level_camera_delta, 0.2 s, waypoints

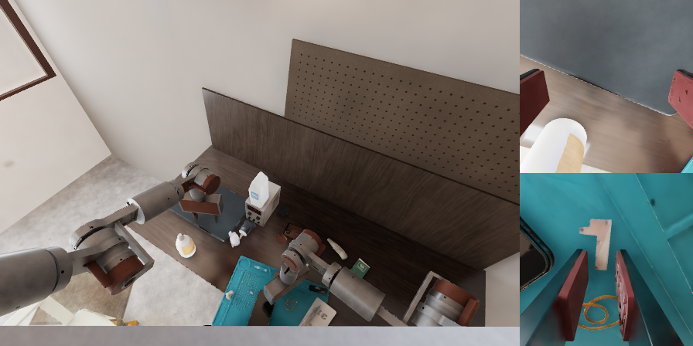R 96 964 249, 0 100 -1, 82 0 57, 17. L -210 896 512, 0 100 1, 99 0 -12, 78. Base. Camera 981, 1 76 64, 100 -1 0

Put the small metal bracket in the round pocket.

R500501500500499500499 L500500500500500500499
